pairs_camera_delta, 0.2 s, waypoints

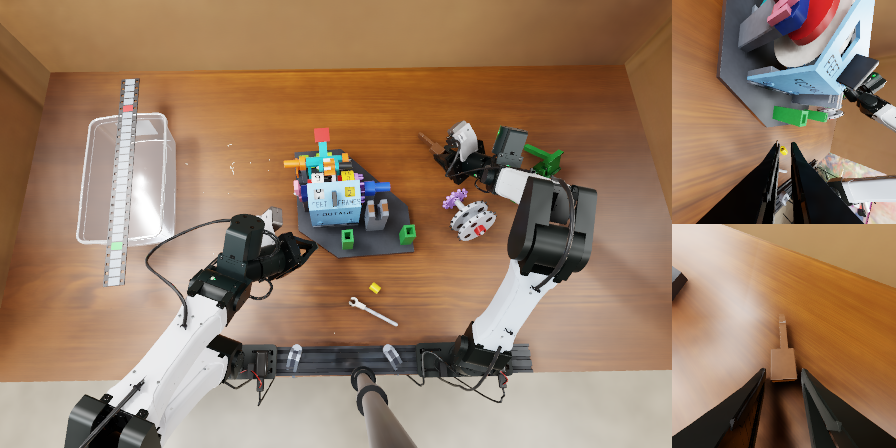R 274 -180 976, -52 -39 76, 76 -62 20, 38. L -56 50 803, 67 -18 72, 61 -42 -68, 14. Camera 894, -1 -30 -95

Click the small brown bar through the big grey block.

R: position x=+0 y=+0 z=+0 rotation rx=-0.1 ry=+0.1 rz=+0.5 grip=+1 | L: position x=+0 y=+0 z=+0 rotation rx=-0.2 ry=-0.3 rz=-0.6 grip=+1
